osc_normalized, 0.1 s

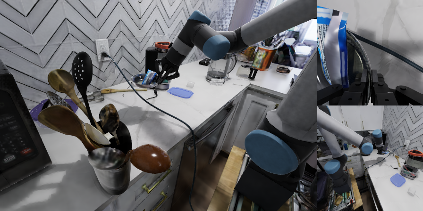R 516 89 190, 38 27 -88, -72 -51 -47, 4. Camera 76 576 463, 56 -63 -53, -72 -69 6

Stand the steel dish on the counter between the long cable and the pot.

[-0.058, 0.106, -0.098, 0.007, -0.002, -0.015, 1.00]
